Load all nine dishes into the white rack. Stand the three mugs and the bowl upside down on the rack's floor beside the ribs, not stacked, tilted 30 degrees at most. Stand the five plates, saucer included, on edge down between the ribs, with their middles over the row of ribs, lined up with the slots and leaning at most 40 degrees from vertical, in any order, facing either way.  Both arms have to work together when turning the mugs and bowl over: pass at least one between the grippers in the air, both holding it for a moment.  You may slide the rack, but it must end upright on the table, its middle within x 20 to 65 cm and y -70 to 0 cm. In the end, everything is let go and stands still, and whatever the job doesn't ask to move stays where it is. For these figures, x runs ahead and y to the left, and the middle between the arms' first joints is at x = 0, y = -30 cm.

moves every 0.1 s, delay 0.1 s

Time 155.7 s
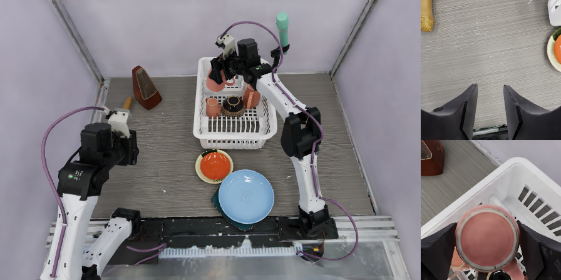C560 R503684438431538562567502574072 L438672344511564576599502485033

R502514504
R502515503
R502515503
R502514502
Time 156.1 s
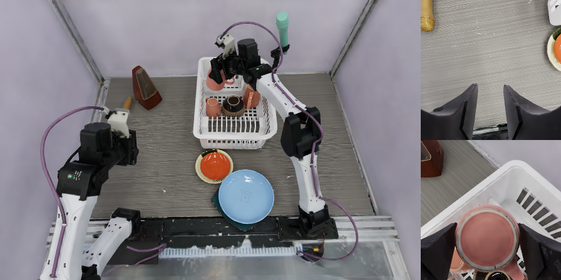C560 R503685439431537562567500575072 L438672344511564576599502485033

R502510501
R501503500
R500497500
R499495500
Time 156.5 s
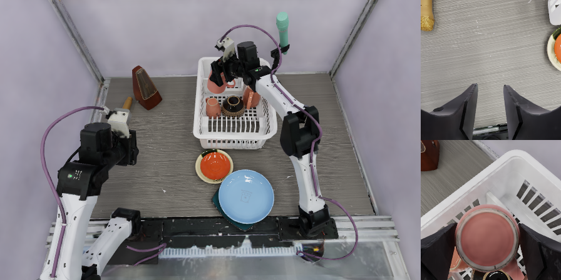C560 R504689440432539561567501574072 L438672344511564576599502485033

R499495500
R499495500
R499495500
R499495500
R499495500
R499495500
R499495500
R494504498500496497490
R488512496498491493490
R486525499497492492490
R485541501495493491490
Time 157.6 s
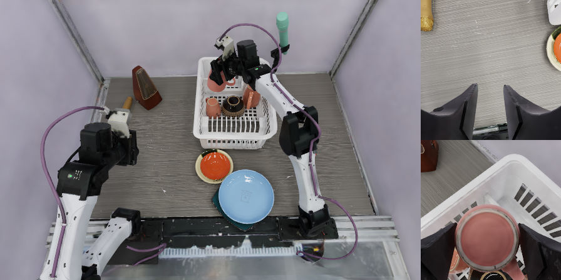C560 R503687442431539561565496576072 L438672344511564576599501484033

R487559497490495491490
R486565495489496490490
R488559493489497491490
R491564489486498491490
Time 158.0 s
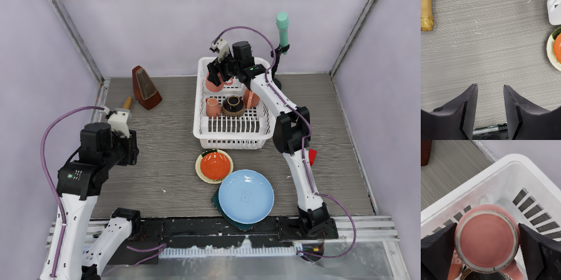C560 R500695445431542560563493577072 L438672344511564576599501484033

R493563488486498491490
R494564487485498491490
R494563486486498492490
R495562484485498492490
